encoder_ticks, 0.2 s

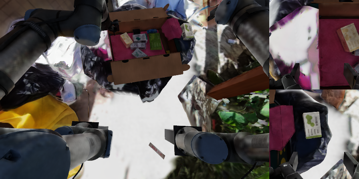R joints -91 -100 -101 -48 101 -6, 623 -399 680, 36 17 -92, 14 -98 -13, 78. L joints -93 -93 -110 -54 95 -16, 536 168 655, 25 8 -97, 22 -98 -2, 74. Camera 83 -10 1201, 27 3 -96, 4 -100 -2
1016,913,895,1507,3195,1977,78,993,995,802,1434,3134,1869,74

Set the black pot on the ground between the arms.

1019,919,895,1501,3187,1982,78,926,896,911,1416,3150,1803,74
